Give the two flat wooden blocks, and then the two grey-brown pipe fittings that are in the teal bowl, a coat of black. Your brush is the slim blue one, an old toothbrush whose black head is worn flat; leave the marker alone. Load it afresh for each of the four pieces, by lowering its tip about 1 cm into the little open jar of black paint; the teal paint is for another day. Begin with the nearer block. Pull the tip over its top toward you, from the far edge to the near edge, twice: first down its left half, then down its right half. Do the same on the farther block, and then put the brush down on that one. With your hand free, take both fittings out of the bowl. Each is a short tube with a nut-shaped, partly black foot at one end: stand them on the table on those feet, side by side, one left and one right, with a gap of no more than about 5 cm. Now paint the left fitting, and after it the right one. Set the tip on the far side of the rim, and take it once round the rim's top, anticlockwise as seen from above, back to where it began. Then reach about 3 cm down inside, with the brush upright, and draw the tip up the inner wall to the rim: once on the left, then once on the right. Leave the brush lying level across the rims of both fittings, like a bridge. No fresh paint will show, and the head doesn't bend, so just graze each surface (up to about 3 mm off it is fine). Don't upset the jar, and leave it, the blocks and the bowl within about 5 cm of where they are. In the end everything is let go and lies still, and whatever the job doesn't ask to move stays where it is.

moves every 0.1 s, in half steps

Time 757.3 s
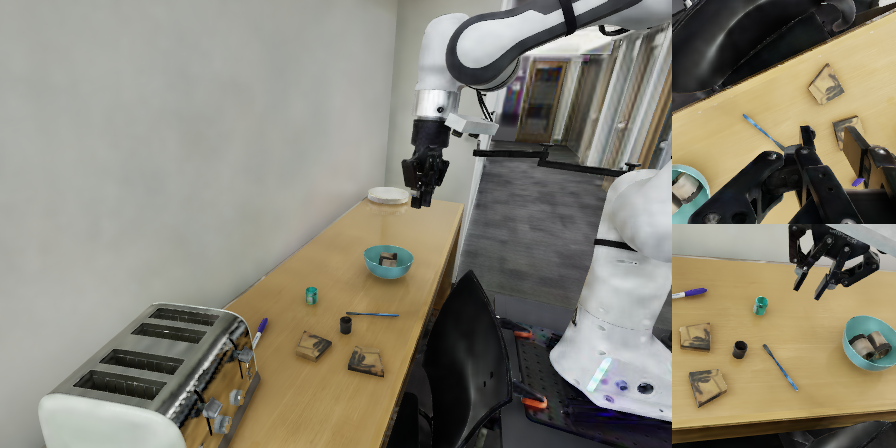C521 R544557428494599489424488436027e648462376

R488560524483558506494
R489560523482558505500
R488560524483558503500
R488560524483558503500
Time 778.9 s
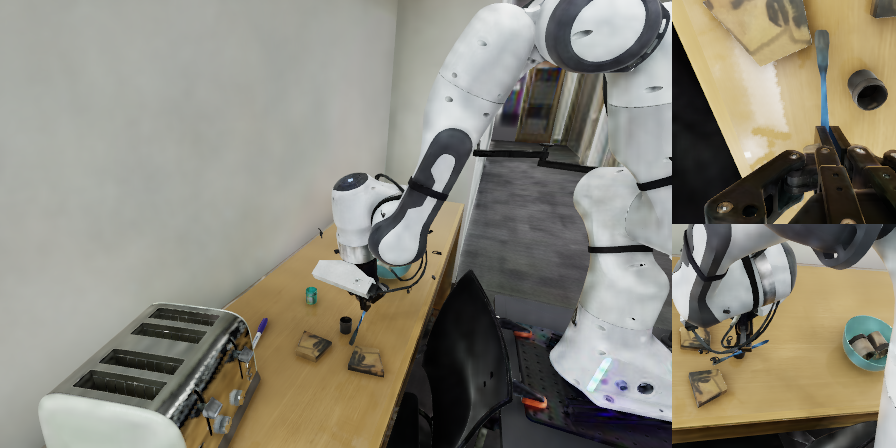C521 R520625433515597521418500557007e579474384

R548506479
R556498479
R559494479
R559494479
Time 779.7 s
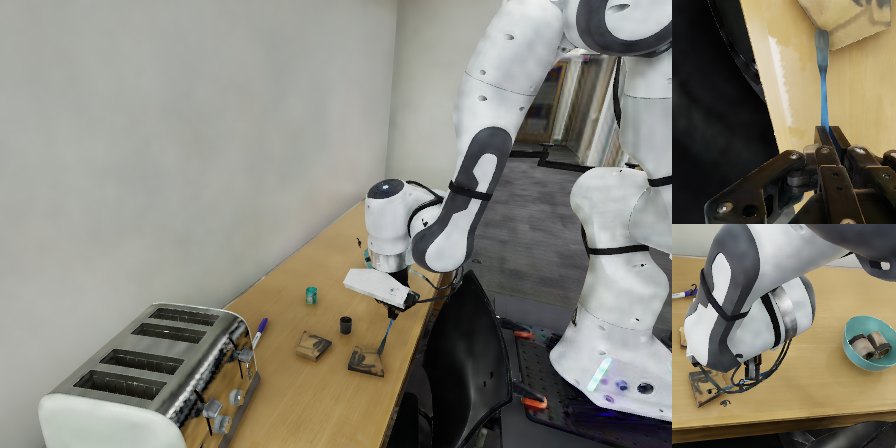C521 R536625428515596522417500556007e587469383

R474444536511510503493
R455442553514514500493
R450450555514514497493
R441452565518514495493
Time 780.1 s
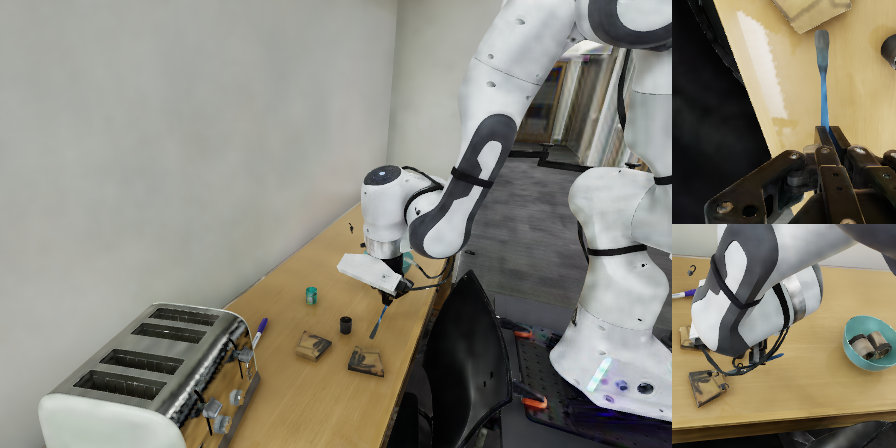C521 R531618433514596526420495560007e590467383

R435454568521512495493
R441460565520512494493
R441464565521512492493
R445470564521510492493
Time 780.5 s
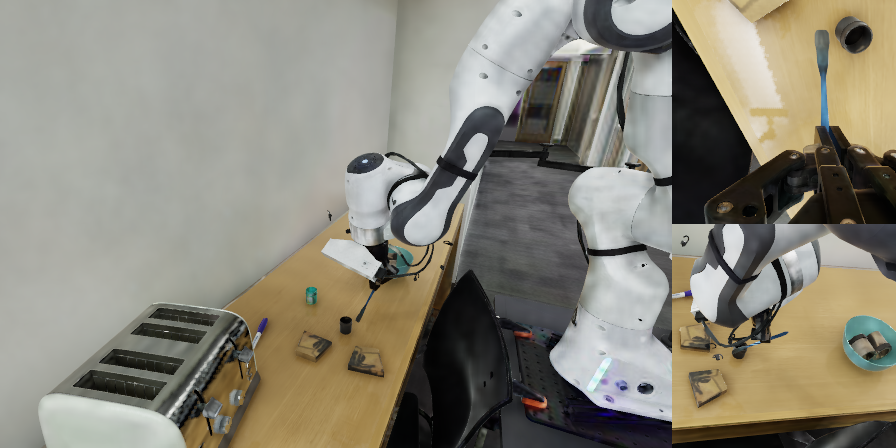C521 R524612440514594531424491564007e589468383

R446474559520510491493
R452478554518508492493
R463484542515508493493
R470488538514506491493
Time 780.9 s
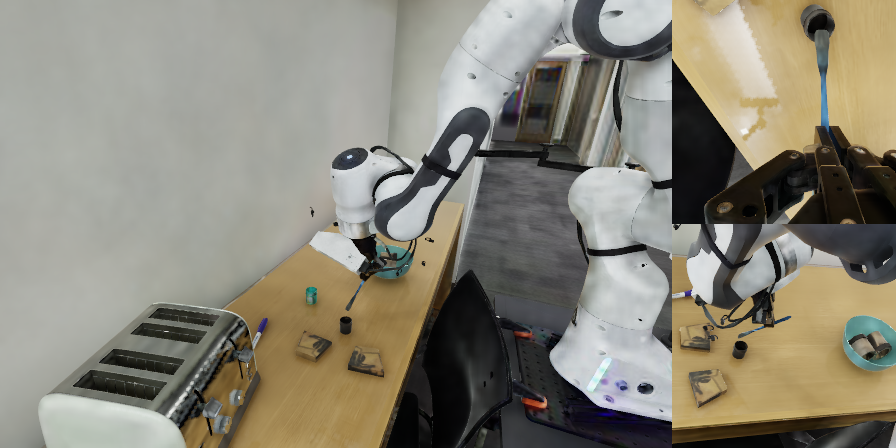C521 R518609445516592536426487566007e585470381

R474490533513506493493
R473490532513506493493
R474492530513506493493
R475492529511506491493
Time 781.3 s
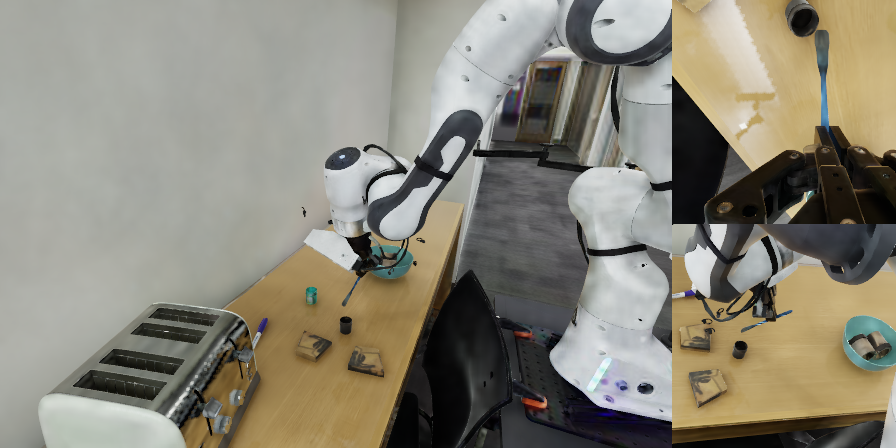C521 R516608448517591538427485567007e583471381

R475492529510506493493
R475492526510506493493
R479494522508504494493
R483496517507504493493
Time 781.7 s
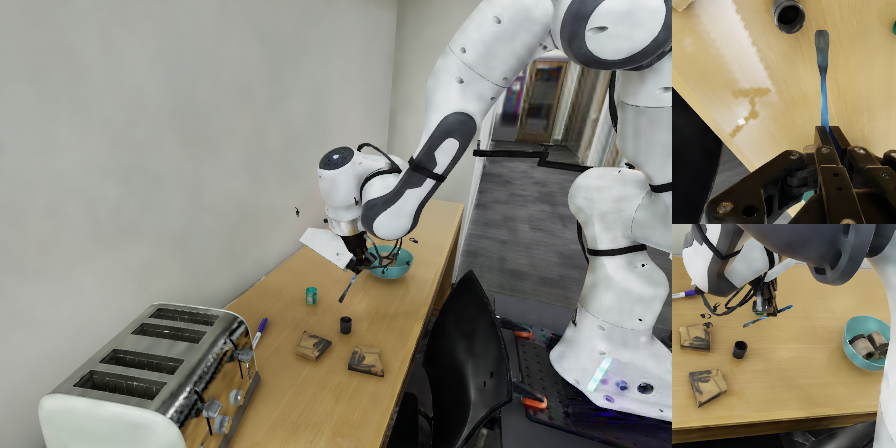C521 R514608450518590540428484567007e582473380

R489498514506504494493
R490498513506504494493
R492498512506504494493
R492498512504502493493
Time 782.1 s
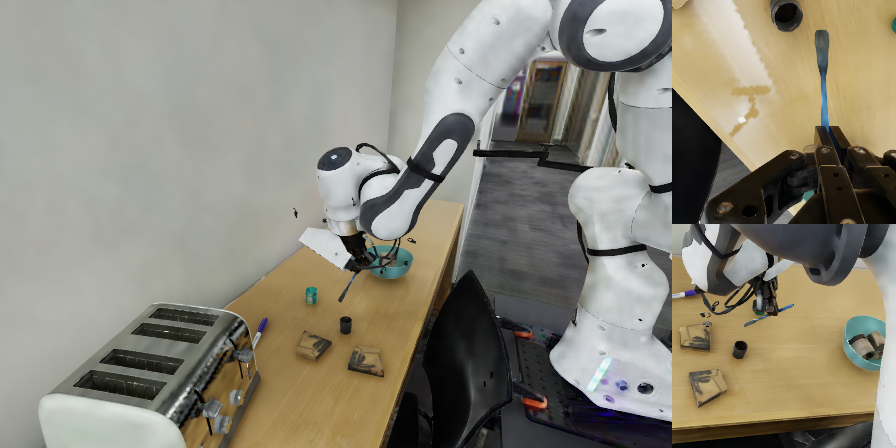C521 R514607451519589541428484568007e581473379

R490500510503502494493
R492502506
R494504503
R497504497
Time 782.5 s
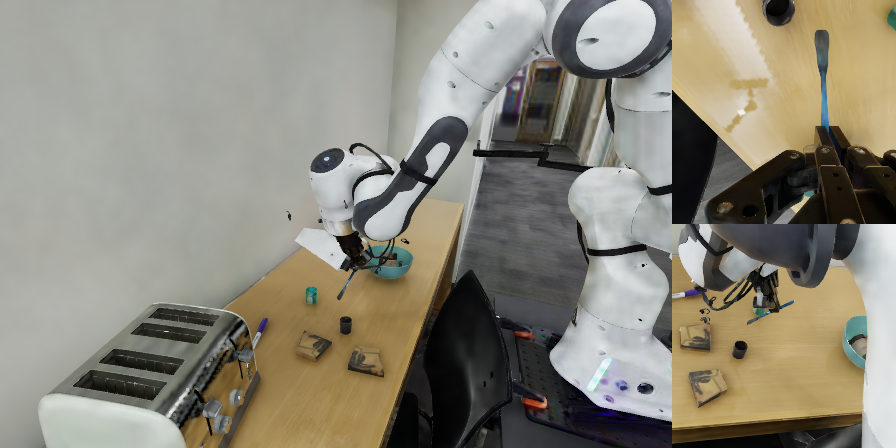C521 R513607452521588543429484568007e579475379

R500504494
R501502493
R501500493
R501500496
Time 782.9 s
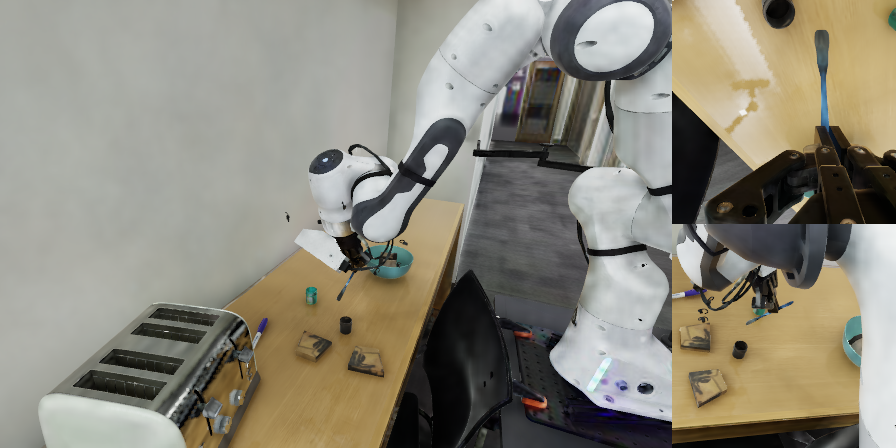C521 R512608452521588542429484569007e578475378

hold
hold
hold
hold
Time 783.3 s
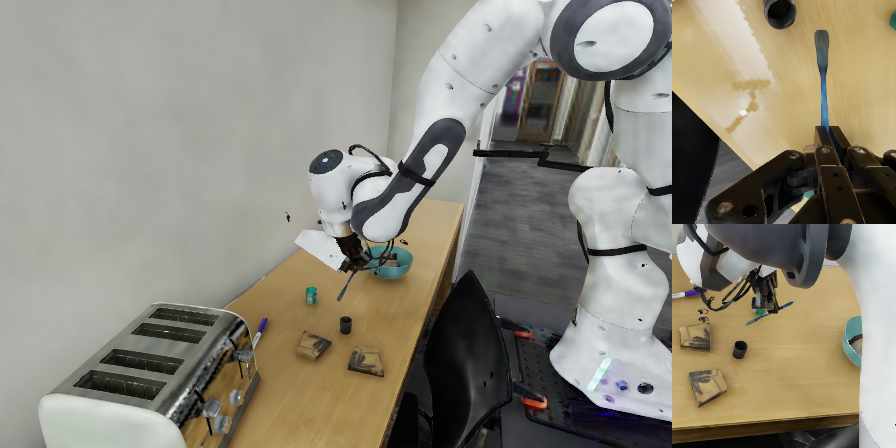C521 R513608452521588542429485568007e578475378

hold
hold
R500496497
hold
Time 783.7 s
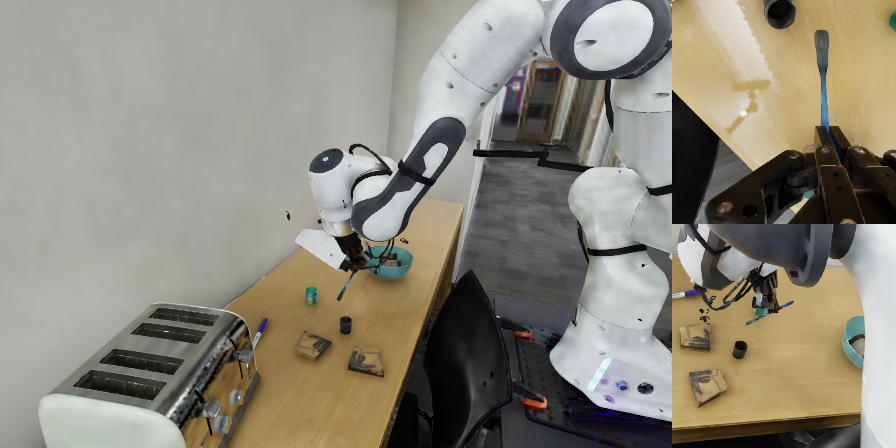C521 R512607452521588542429485568007e579475379

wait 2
R504502498
R504502498
R504502498
R504502498
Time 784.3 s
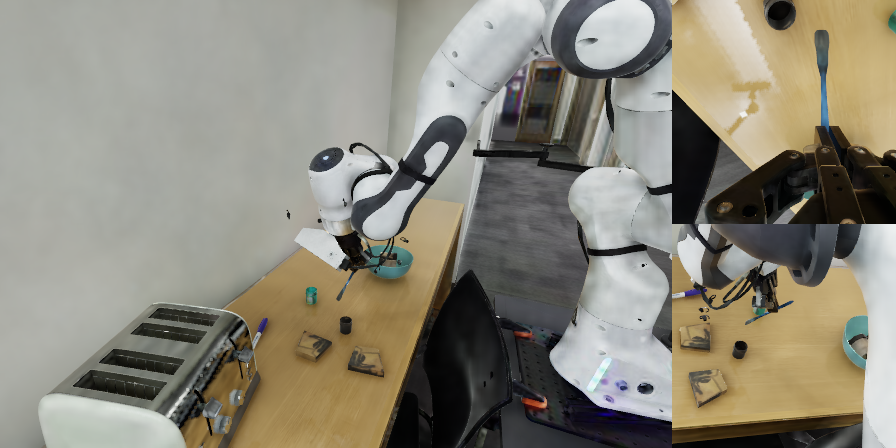C521 R512607452521589541429485568007e579475379

hold
hold
hold
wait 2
R512522487503500491493
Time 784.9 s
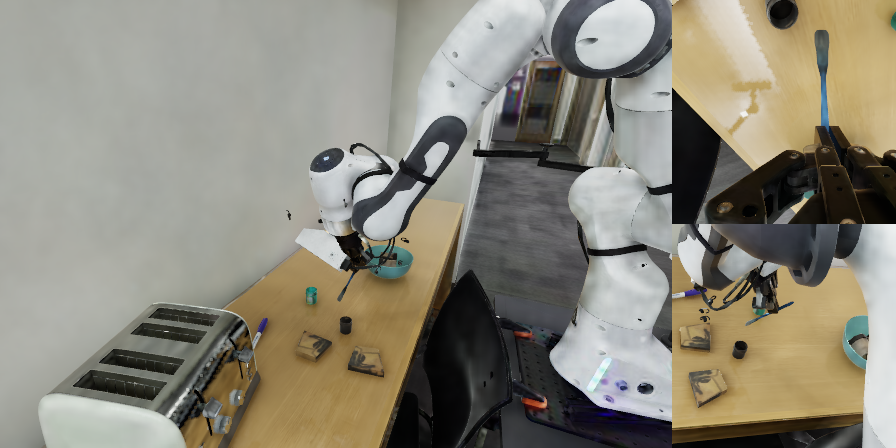C521 R513608451521589541429485568006e579475379

R526546472504502484493
R526548472504502484493
R515540484505502489494
R504526498506504494493
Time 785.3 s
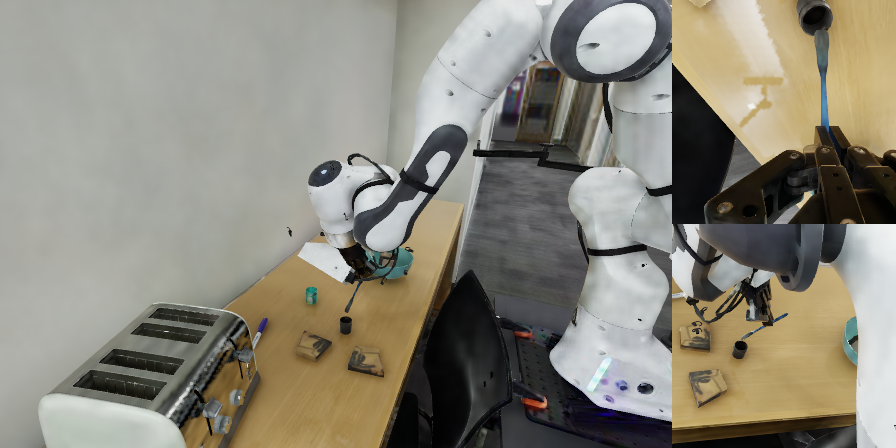C521 R517612447526587541427491567006e578476378

R499514507506506497493
R496508507506506500493
R493512507504506496493
R493520507504506493493
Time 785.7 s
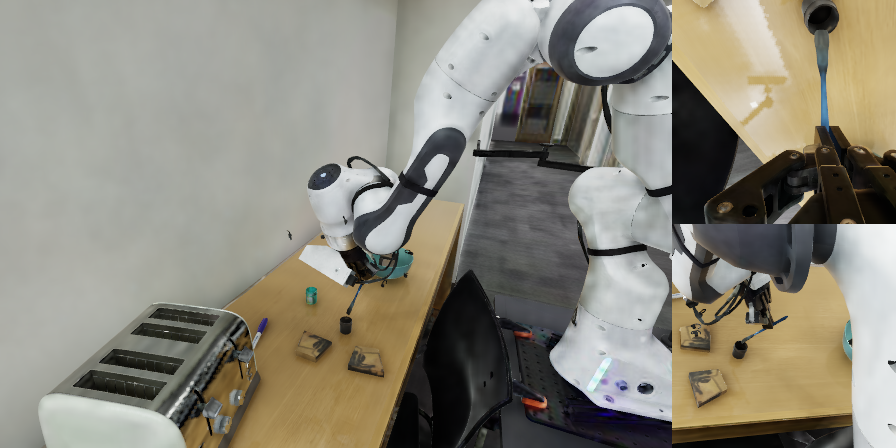C521 R517613446528587540427492568006e577477377

R490518507504504493493
R488516510506502494494
R488512513504502496493
R489508512
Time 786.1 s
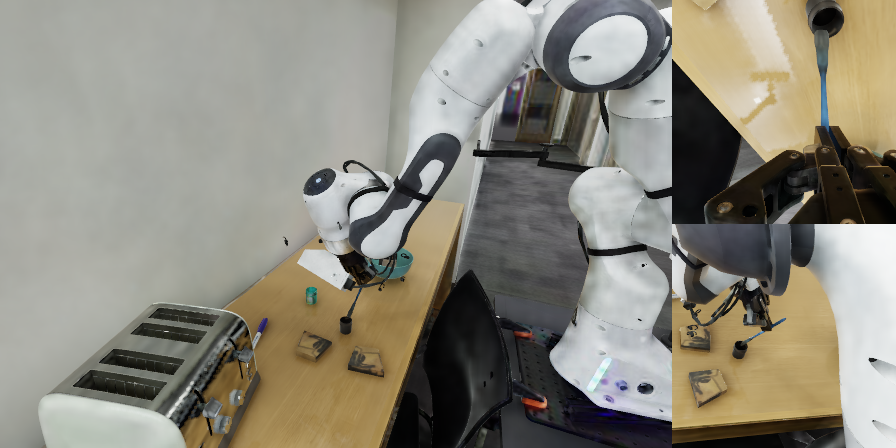C521 R517615446530586541428493569006e575478376

R489506512
R490506510
R486518514501500496493
R483530515501500493493
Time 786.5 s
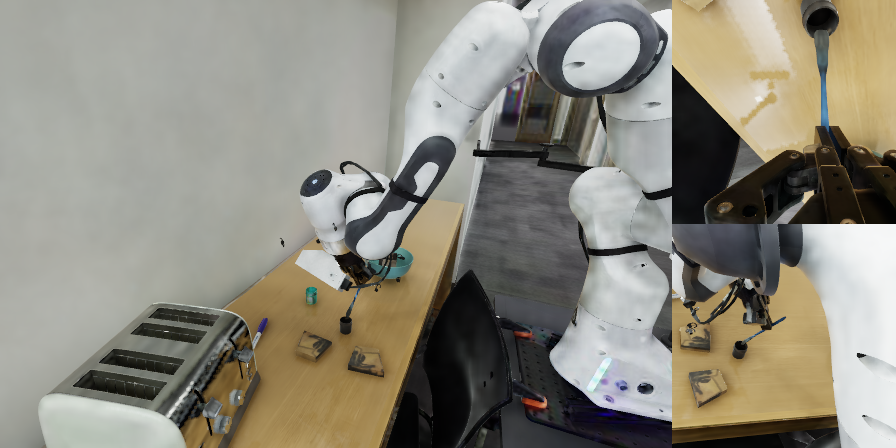C521 R516616447531586541429493570006e573480376

R480536509500500489493
R479536502498500487494
R480524500498500487494
R483512503498498487493
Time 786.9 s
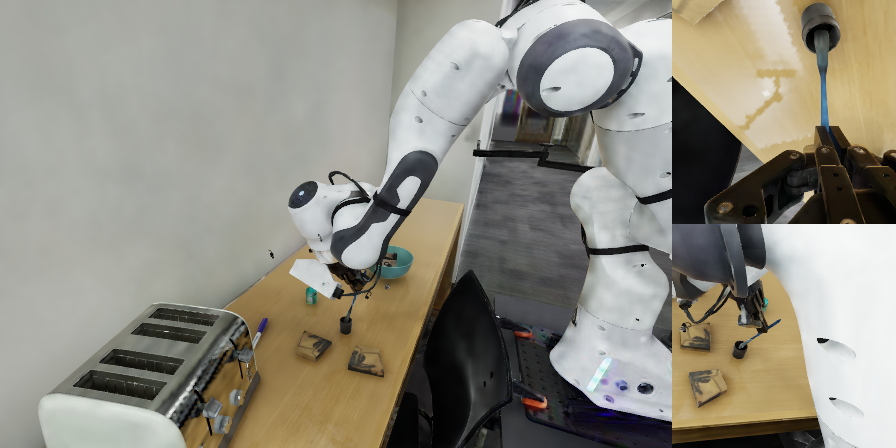C521 R514620447537584540429497571006e568485376

R490488504497498489494
R494470506494498489493
R497456506493498490493
R499448507493498490494
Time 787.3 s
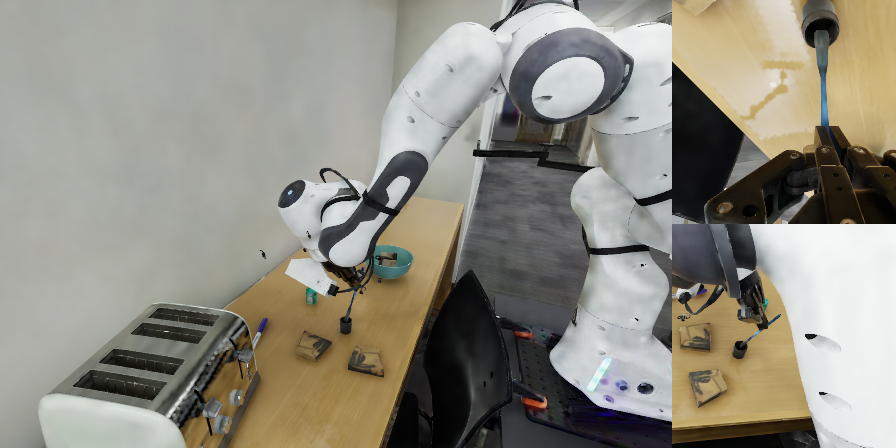C521 R513618448542582539429502571006e566486377

R479460499489496497493
R457474490485492505494
R433492480480488512493
R419504475479486513494
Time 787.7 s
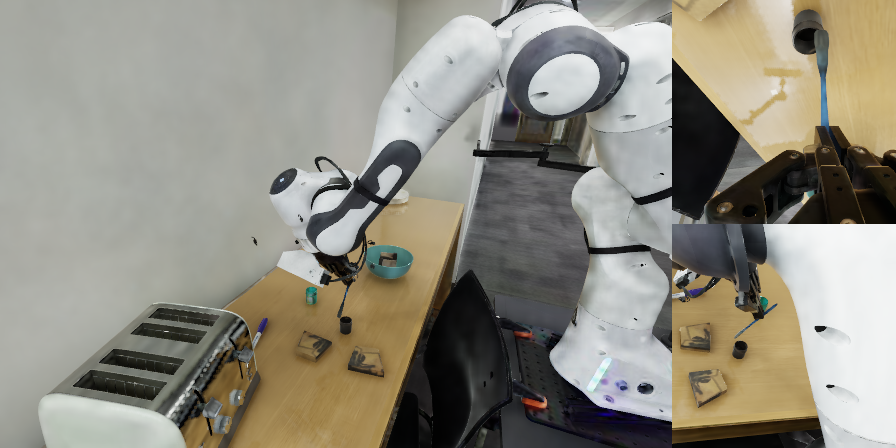C521 R507615446539585534427506568006e566486379

R413512475479486516494
R406518480481486517493
R401524483482484519493
R399530487482484519494
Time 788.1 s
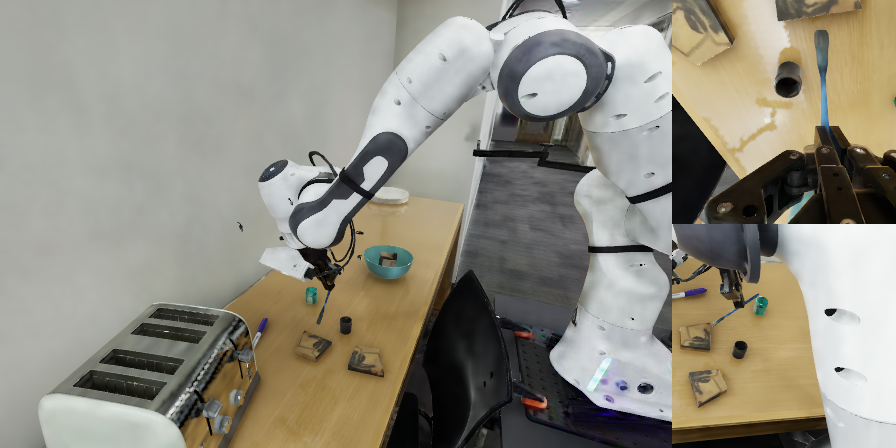C521 R495616441531591526423508564006e565488382

R399538487485484519494
R398546488485484519494
R409544491488486516493
R452540493493490516494
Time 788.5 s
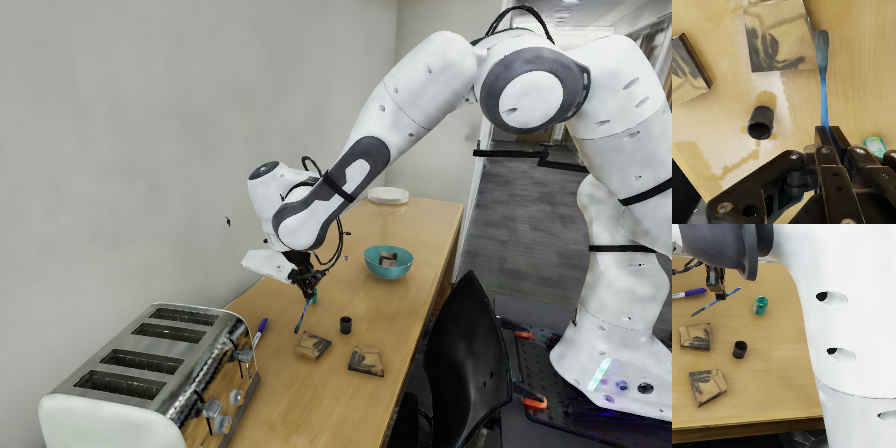C521 R483621438523595520419507559006e561492385

R490534493500492514494
R507522496503494511493
R513512495503496508494
R508504497502496507494
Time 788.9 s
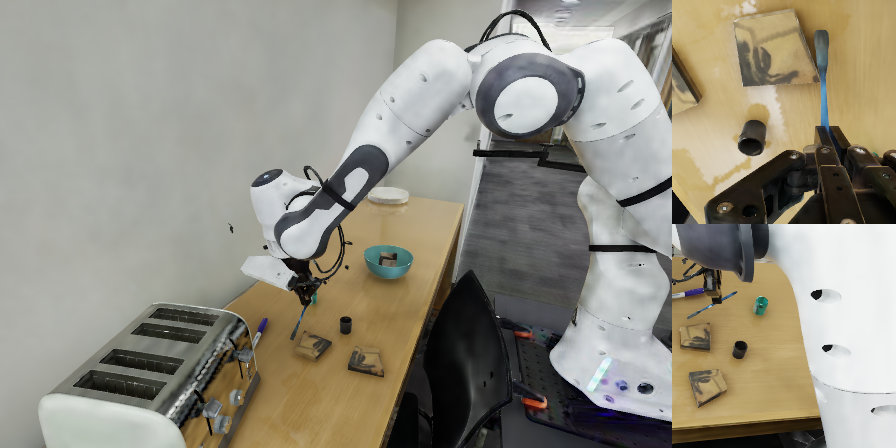C521 R482625437520596520418505558006e560494385

R506498497502496507494
R514498494503498508494
R524500490504498510494
R525498491503498508494
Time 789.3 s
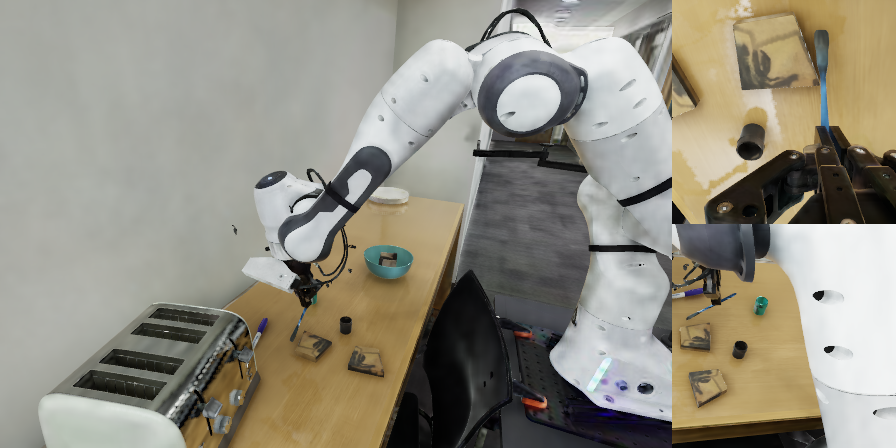C521 R483626436517596520418503557006e561493385

R522494494503498506494
R516490498
R511488503
R510490504
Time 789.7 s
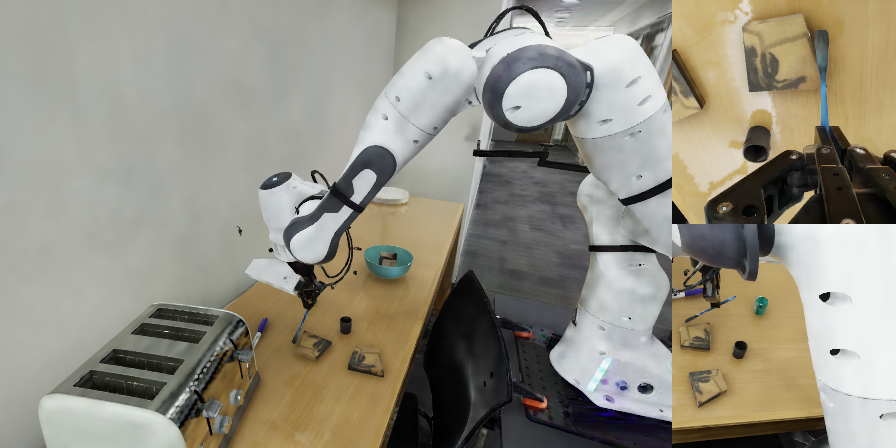C521 R484626435516597520417502556006e562491385

R510492504
R524500498
R538510489
R549506480
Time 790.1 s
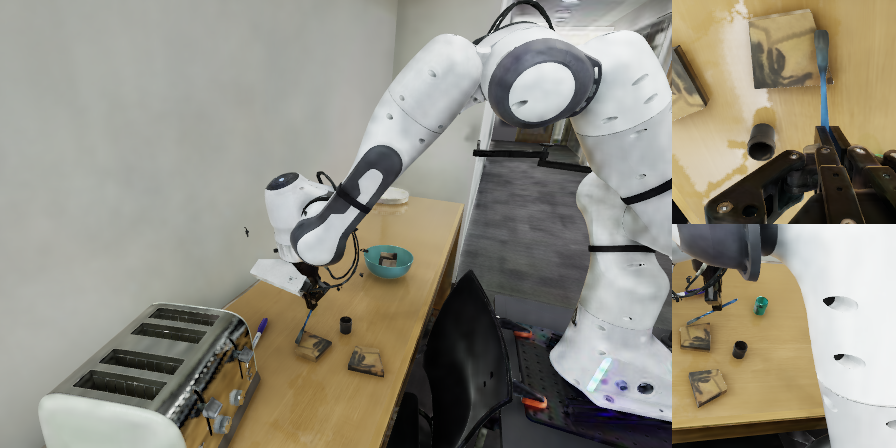C521 R487626435515597521417501556006e563490383

R556498476
R559494476
R562496476
R560494477
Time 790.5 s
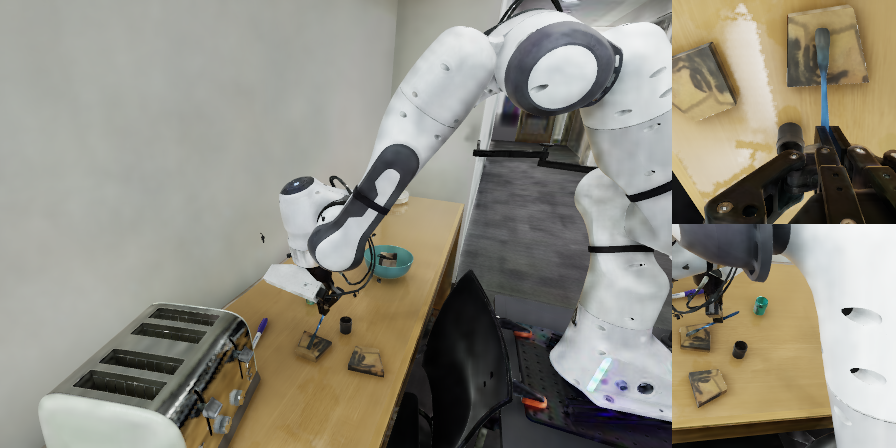C521 R495627431515597521417501556006e567486381

R560494477
R545486485
R531480491
R493478519
